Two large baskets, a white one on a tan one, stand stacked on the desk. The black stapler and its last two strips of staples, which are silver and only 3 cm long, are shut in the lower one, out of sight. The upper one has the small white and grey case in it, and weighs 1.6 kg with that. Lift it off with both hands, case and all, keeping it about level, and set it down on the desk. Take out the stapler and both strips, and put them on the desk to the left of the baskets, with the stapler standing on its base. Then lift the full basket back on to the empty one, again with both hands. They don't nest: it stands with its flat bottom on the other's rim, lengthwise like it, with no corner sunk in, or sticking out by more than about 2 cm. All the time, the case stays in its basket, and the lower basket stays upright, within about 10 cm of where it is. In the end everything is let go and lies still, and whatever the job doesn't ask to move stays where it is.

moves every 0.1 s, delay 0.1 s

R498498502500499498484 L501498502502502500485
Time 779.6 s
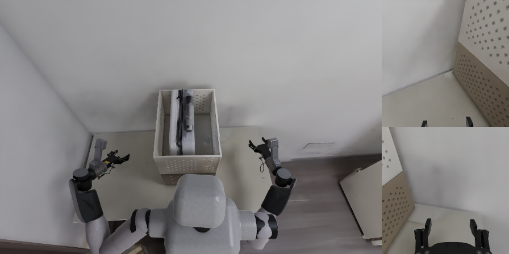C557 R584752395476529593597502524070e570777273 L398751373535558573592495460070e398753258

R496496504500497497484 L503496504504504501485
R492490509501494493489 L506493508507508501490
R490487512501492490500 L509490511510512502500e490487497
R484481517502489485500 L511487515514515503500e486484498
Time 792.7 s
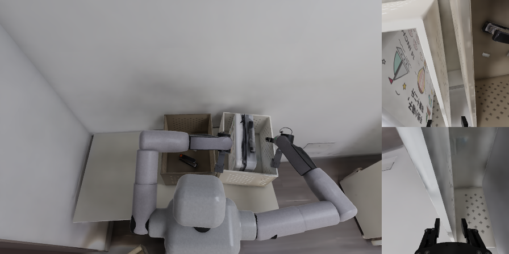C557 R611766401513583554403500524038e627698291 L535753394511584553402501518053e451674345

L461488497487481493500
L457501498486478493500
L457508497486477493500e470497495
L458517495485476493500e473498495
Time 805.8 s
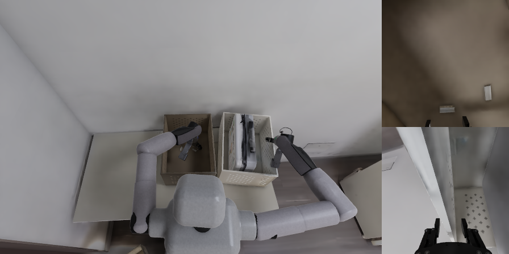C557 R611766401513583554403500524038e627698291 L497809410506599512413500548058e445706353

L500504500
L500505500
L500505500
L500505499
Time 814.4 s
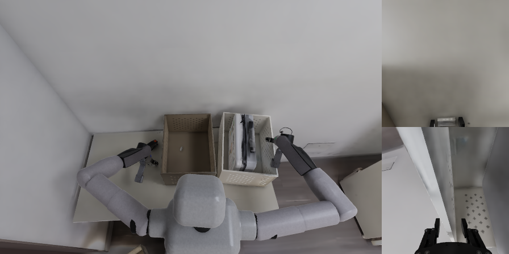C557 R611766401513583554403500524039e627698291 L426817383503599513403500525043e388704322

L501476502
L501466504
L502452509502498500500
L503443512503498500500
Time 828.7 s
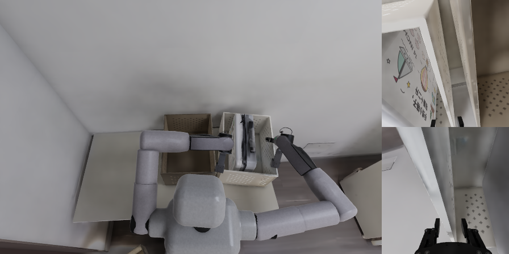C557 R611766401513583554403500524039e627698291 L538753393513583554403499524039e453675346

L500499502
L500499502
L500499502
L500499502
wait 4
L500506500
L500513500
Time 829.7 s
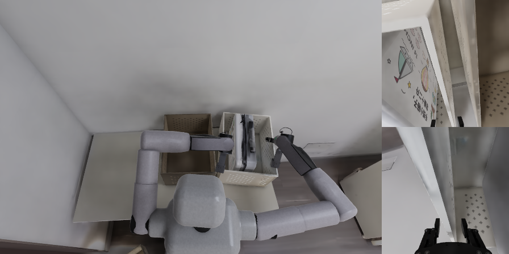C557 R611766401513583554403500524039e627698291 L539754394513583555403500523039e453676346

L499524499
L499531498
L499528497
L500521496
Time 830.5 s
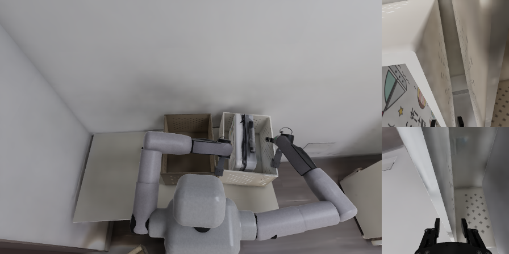C557 R611766401513583554403500524039e627698291 L539766394513583555403500523039e455680348

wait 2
R500500500500500500461 L500501499499500500461
R500500500500500500461 L500501499499500500461
R500500500500500500474 L500500499500500500473
R501500500500500500485 L501499499500501500486
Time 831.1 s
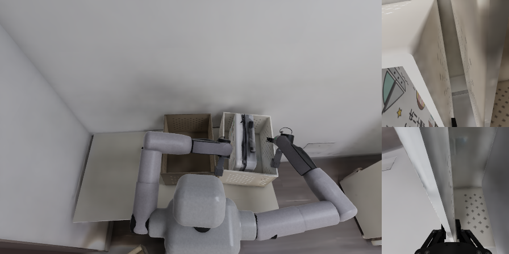C557 R611766401513583554403500524016e627698291 L538766394512583554403499523015e455680348

R501500500500500500485 L501500499500501500486
R501500500500500500485 L501500499500501500486
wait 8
R501496500 L501495499
R501492500 L501491499
R501481501 L501480500
R502471502 L502470501
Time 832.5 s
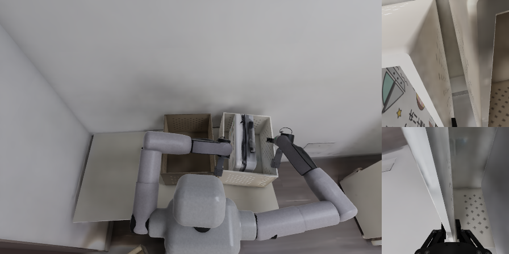C557 R611765400512584552403500523016e627698291 L538765393512584553403498524016e455679348

R502456505503501499490 L503457504
R502448506504501499490 L503451504
R502439507504500499490 L503441505
R502433507504500500490 L503435504
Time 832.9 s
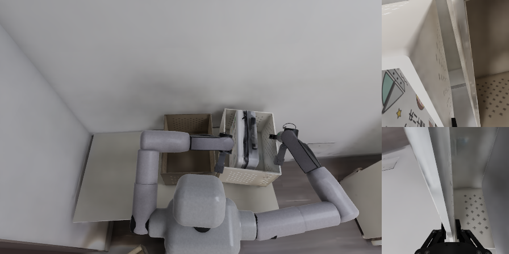C557 R611749399513585551403501523015e626695290 L538749393512584553403498525016e453672344

R502429508504501500490 L503432505502499498490
R502428507504501499490 L503431504
R502428506504501499490e493479511 L503431504
R502428506503501499490e491476511 L503431503e505471478
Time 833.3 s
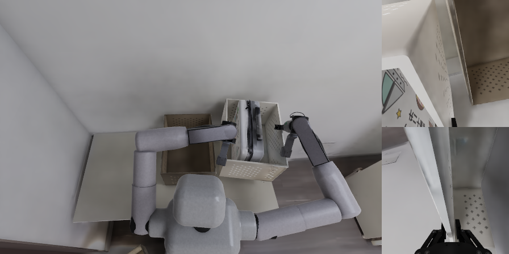C557 R611728399512585552403500523015e625689292 L538728393511584553403498525016e452665340

R495434506503500499490 L496435502501498498490e501471477
R488438505503500499490 L488438503502498498490
R473452503 L474452501502498498490
R461463503503499499490 L462463500501498498490
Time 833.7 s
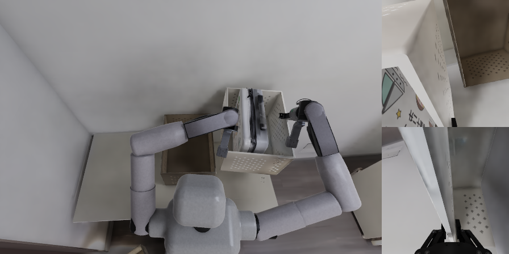C557 R606704400512584553403500523016e619677297 L533704393511584554403498524016e448655332

R449479503e482468504 L450478498500498498490e456485482
R443488503502498499490e480469505 L445487497501497498490e450487479
R440493502 L441492497501497499490
R440494501501498498490 L441493497501497499490
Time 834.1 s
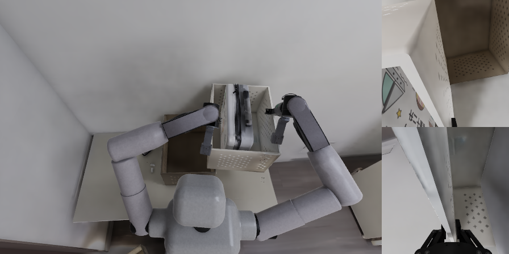C557 R584700401511583554402499521016e612666300 L511700392510584554402498521016e431652326

R439495502501497498490 L441494497501497498490
R439495503501497499490 L441493497501498498490
R439497502e467473512 L440493497501498499490e454507472
R439497502501498499490e463472511 L441493497501497499490e458508470
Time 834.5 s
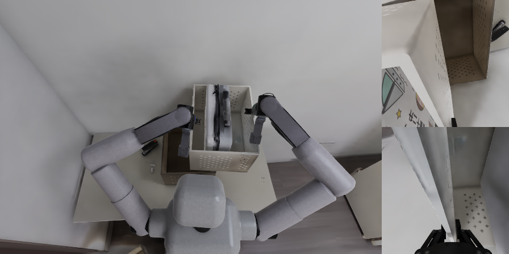C557 R560700401509584554402499518016e602658305 L487700390509584554402498519016e411656319

R440495502501497498490 L442493497501497498490
R441495503501497499490 L442493497501497498490
R445497503 L447494498501497498490
R451497503 L453494498501497498490
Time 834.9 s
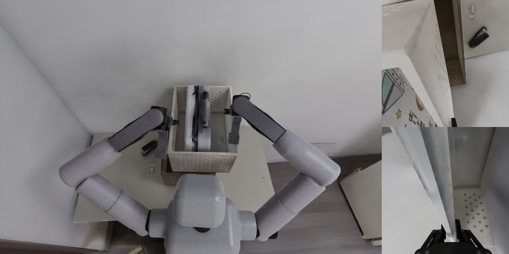C557 R537699401509584554401500515016e588650309 L464700388507584554401498516016e397661309

R461499503501499500490e468486503 L463496499e481510478
R469500503e472488500 L471498499e486507480
R482501502 L483500498
R491503502 L492502499
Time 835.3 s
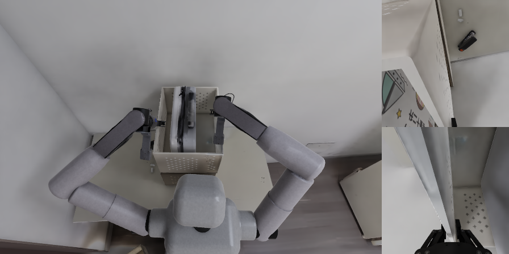C557 R525701401508584554401500514016e578646312 L453701388507584554401498514015e390666303

R497502502
R499499502e497497497 L500498500
R501497502e498497496 L501496500
R501496502 L502495500
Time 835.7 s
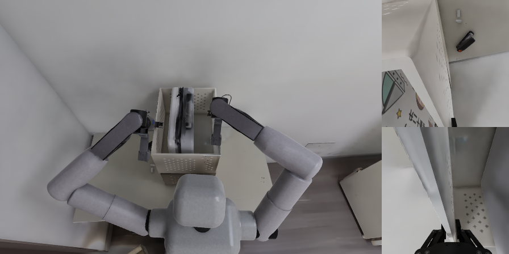C557 R523702401508584554401500514016e576646312 L451702388506584554401498514015e389667302

R501496502 L502495500
R501496502 L502495500
R501496502 L502495500
R501496502 L502495500
R501498503502499500490 L502497500501499499490
R501500504 L503499499502498499490
R501504504503499500490 L503503499502498499490
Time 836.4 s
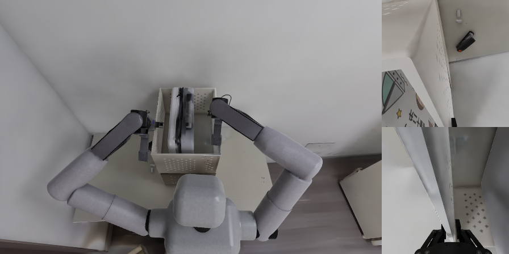C557 R523702402508583555401501513016e576646312 L451703388506583555401498514015e389668302

R501507505503498501490 L503506498502498499490
R501507504 L503506499
R501505502 L502504499
R500503502 L501502500e499498496
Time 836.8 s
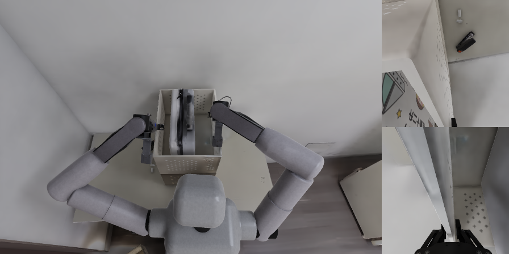C557 R523706402506582556401500511015e578646312 L451706387505583556401498512015e388669301

R500502502 L502502500e500498496
R500501502 L501499500
hold
hold
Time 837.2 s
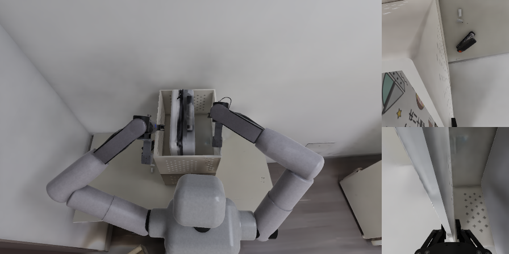C557 R523707403506582557401500511015e578647312 L452707387505582557401498511015e388668301

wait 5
R500500501501500500525 L501499500501500499526
R500500501501500500525 L501499500501500499526
R500500500500500501520 L500499500500499500521
L498500501500498500505
L498500501
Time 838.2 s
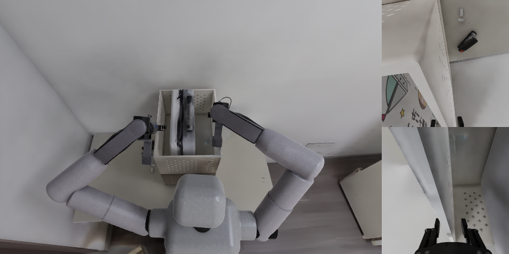C557 R524706403506581558401499511038e579647312 L453706387506582557401499512040e388668301

L498500501
hold
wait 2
R500496500 L500496500
R500492500 L500492500
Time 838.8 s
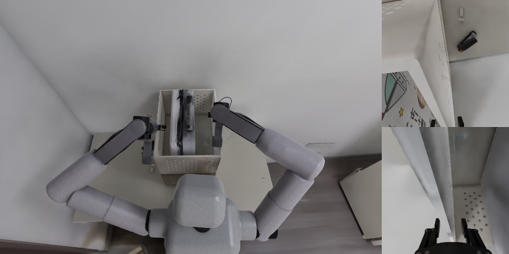C557 R523706403506582558401499511038e579647312 L452706387505582557401499511040e388668300

R500482501 L500483500
R500474501 L500475500
R499470501 L501470501
R499470501 L501470501
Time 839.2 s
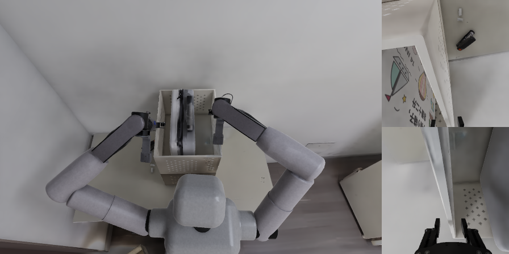C557 R524700403505582557401499511038e578646311 L452700387505582557401499511040e390665300

R499477501 L501478501
R499483501 L501484501
R499492500 L501492500
R499496500e494496496 L501496500
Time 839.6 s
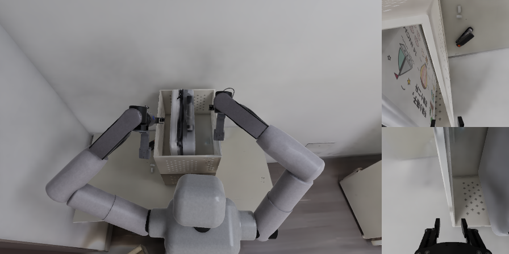C557 R524692403505582557401499511038e576645310 L452692387505582557401499511040e392662300

Re495496496
R500498500
hold
hold
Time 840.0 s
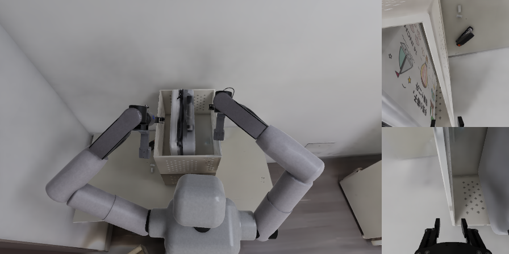C557 R524692403506582557401499511038e575644309 L452692387505582557401499511040e392662300

hold
hold
hold
hold
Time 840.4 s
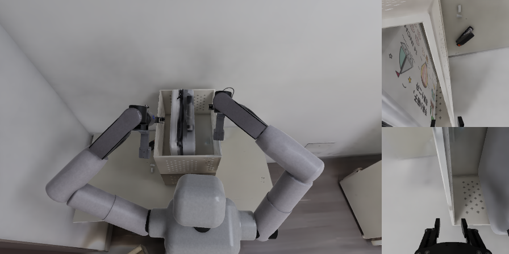C557 R523692403506582558401499511038e575644309 L452692387505582557401499511040e392662300

hold
hold
hold
hold
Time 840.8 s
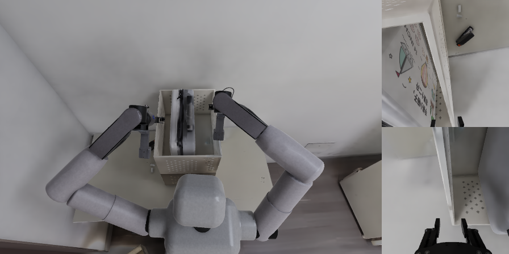C557 R523692403506581558401499511038e575644309 L452692387505582557401499511040e392662300

hold
hold
hold
hold
